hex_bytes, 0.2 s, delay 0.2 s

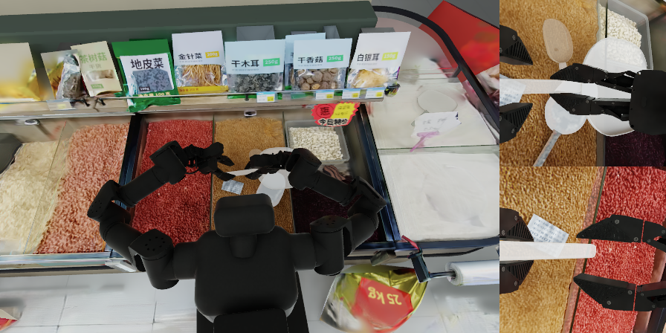R -21 1094 636, -59 79 18, -12 -30 95, 23. L -94 1057 624, 59 78 21, 12 17 -98, 49. Camera 1281, -1 85 52, 100 1 0

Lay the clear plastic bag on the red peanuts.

7F8804800800800800FFF8008008008008008008D9
